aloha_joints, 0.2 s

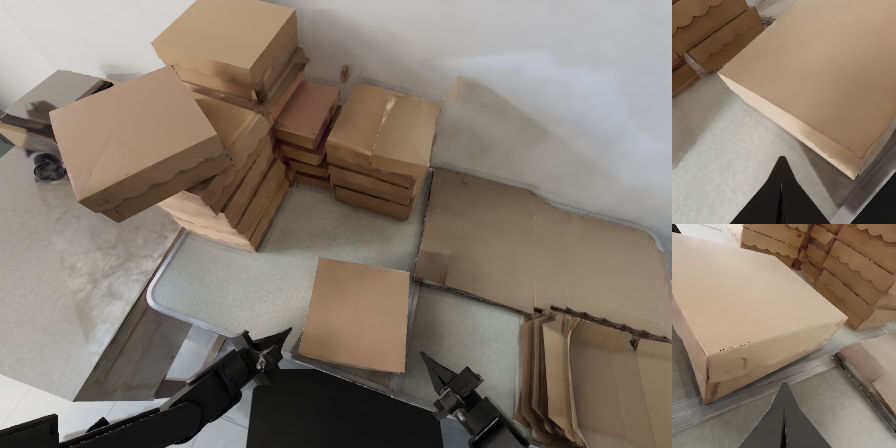R joints 22 32 47 -81 5 -24 -26, 287 -148 60, 80 53 -27, 59 -69 41, 0. L joints -2 -40 -69 85 2 20 11, 334 127 57, 65 -63 -43, -76 -52 -39, 0. Torso joints 20. Base. Camera 218 25 692, 50 0 -86, 0 -100 0
[-0.042, -0.699, -1.197, 1.485, 0.043, 0.355, 0.195, 0.00, 0.381, 0.558, 0.828, -1.408, 0.085, -0.427, -0.450, 0.00, 0.020, 0.000, 0.000, 0.000]

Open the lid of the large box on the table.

[-0.042, -0.667, -1.200, 1.490, 0.025, 0.365, 0.169, 0.00, 0.370, 0.533, 0.838, -1.408, 0.106, -0.429, -0.425, 0.00, 0.020, 0.000, 0.000, 0.000]
